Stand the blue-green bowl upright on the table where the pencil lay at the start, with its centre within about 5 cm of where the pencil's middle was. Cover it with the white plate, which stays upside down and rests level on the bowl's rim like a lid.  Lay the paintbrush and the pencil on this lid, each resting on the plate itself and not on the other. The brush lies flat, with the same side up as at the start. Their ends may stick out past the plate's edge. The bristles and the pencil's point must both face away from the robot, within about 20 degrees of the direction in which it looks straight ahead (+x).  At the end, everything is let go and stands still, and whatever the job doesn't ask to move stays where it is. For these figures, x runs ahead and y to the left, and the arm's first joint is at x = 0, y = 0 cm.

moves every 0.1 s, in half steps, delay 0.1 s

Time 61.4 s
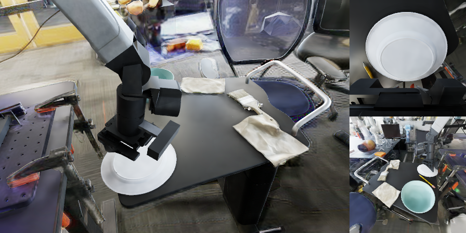C538 R452594346474596511455498411051

hold
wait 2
R499508502
R497516501
R496524503
R492528503
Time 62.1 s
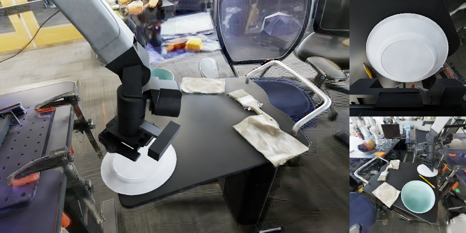C538 R452595346475596511455498411051

R494520504
R496518503
R499516502
R499518502
R496520503
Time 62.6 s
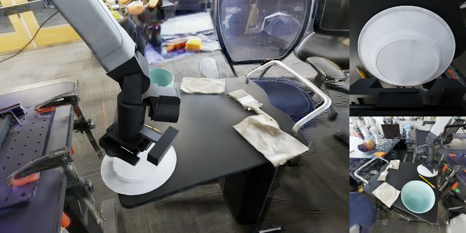C538 R451599346475596511455498411051

R494520504
R496516503
R495514502
R496514500
R496514500
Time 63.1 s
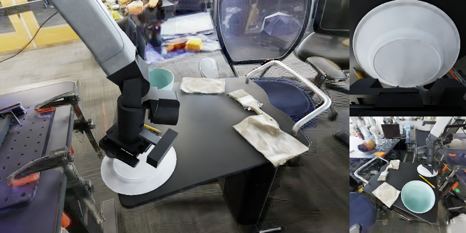C538 R450600346474596512455499411051

R496514500
R496514500
R496514498
R496512498
R496512498
R496512498
R497512496
R497512496
R499512497
R497512496
R502512496
R507512494
R518512491
R531512486
R544514481
R556514476499498493500
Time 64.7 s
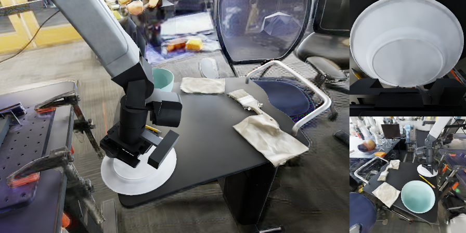C538 R450600347470595512455497411050

R568514473499498488500
R580516467497500483500
R592516460494500480500
R599516454492500474500
R603518451490500473500
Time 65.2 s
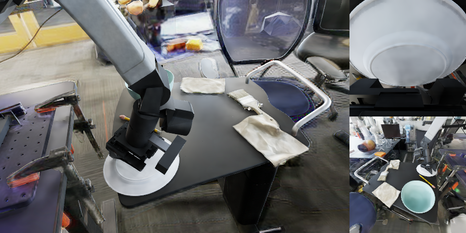C538 R453600346463592515456497410050

R598518447490498475500
R588518444489498477500
R583518446489498477500
R576520447489498477500
R570520449489496477500
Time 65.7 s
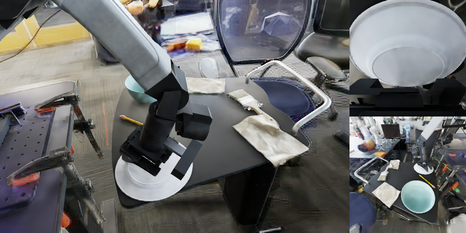C538 R462600342464592516454498411050

R568522450489496477500
R567522452489496477500
R568522450489496477500
R564522453489496477500
R564522453490498475500
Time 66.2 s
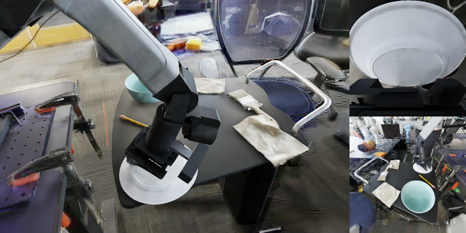C538 R465600340464592516455498411050

R562524452489498477500
R560524453489498477500
R558524457489498477500
R555524459489498477500
R552524460489498477500
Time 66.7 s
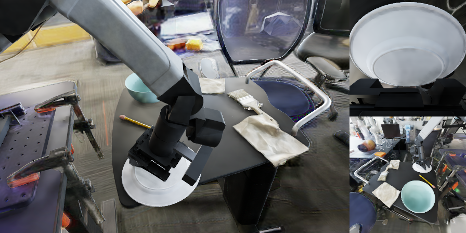C538 R467600339464592517455498411050

R552524460489498477500
R552524460490498475500
R552524460490498475500
R551524462489496477500
R550524464489496477500
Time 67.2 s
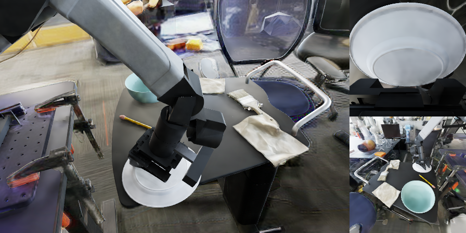C538 R467600338464592517454499411050

R549524466489496477500
R547524467489496477500
R547524467489496477500
R547524467489496477500
R547524467489496477500
R546524469489496477500
R547524467489496477500
R546524469489496477500
R546524469489496477500
R546524469489496477500
R547524467489496477500
R500500500500500500500
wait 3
R501504498
R501506498
R510506494
R519506487497500496500
R531506481498500495500
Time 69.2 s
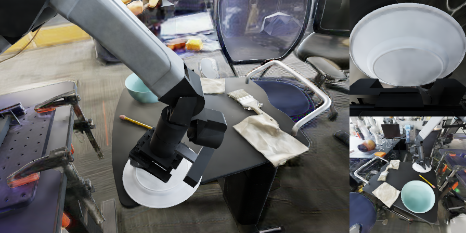C538 R467600338464592517455498411050

R541506475496500489500
R541506473497500488500
R545508470493500486500
R545508470493500486500
R542508471493500486500
